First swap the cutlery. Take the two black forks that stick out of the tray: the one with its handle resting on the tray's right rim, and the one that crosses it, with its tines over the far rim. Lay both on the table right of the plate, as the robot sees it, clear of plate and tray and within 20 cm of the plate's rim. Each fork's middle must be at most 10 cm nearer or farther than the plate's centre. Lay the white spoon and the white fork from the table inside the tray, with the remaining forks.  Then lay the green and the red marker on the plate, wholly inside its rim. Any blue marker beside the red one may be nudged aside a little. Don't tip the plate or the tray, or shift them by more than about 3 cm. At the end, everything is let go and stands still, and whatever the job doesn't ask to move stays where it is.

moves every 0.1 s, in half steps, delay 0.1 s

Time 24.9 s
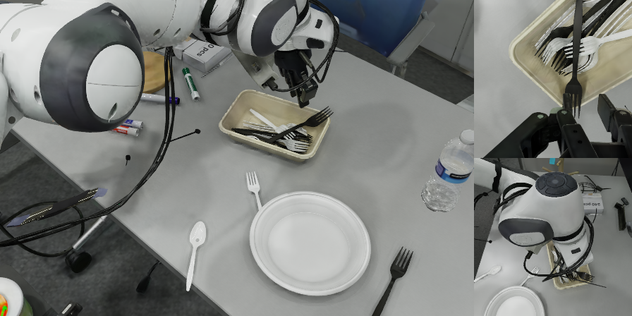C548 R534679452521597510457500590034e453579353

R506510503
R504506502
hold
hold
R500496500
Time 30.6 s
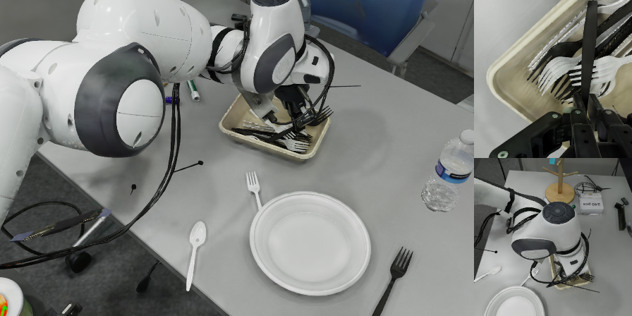C548 R535699452522597509458501591012e456591356

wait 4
R498470496
R495440493
R499402476
R503372459
R512390428496494504490
R519420405495486507490
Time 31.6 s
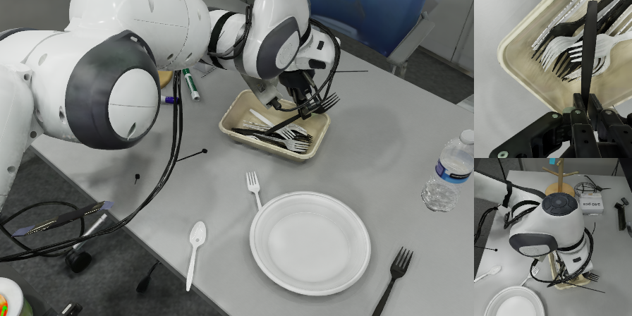C548 R539685452524596511459500591012e456585354

R522456391493480509490
R521482385493478509490
R517494387495478511490
R512494394497478508490
R499492426501482506490
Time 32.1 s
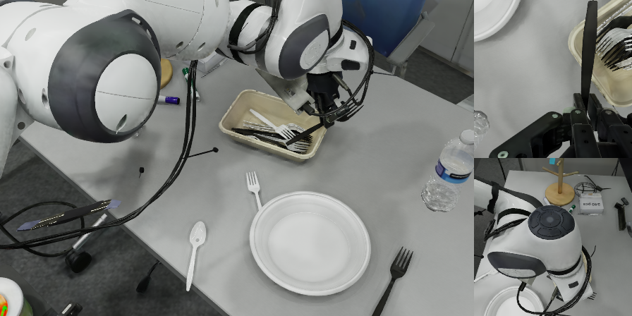C548 R548681433520598507451504587012e459574347

R498490428501480506490
R497490426501480506490
R504492415501478506490
R502490431502482504490
R504492429504482504490
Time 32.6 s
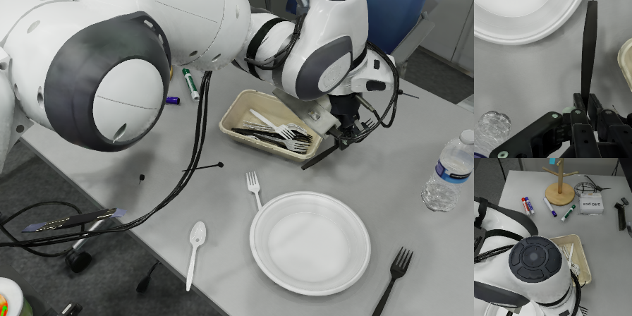C548 R554682418517598506444505582012e463569341

R506492427505480506490
R509494416503478506490
R503492435504482504490
R502492433504482504490
R502494431504482504490
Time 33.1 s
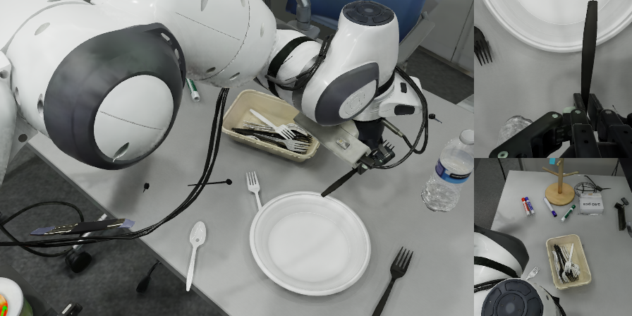C548 R560682406515599505438505578012e466566335

R505498423505480506490
R501496439504482504490
R505496437504482504490
R505498435504482504490
R508500427504480504490
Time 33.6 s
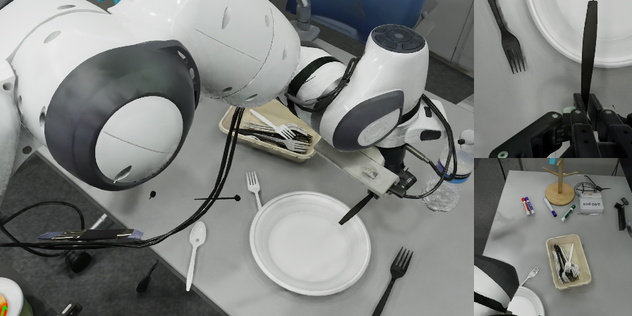C548 R565684392512599505432505573012e470565330

R502496443506482503490
R505498441506482503490
R507500437506482503490
R512502428504480504490
R504500445506484501490
